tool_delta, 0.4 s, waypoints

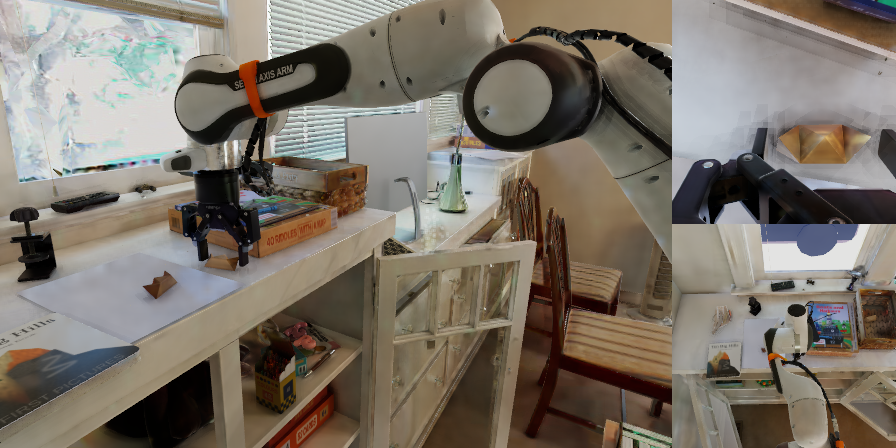R -203 292 738, 2 100 -3, 94 -2 -34, 82. Camera 303, 0 29 96, 100 0 0

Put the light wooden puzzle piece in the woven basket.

R499499503502502500500
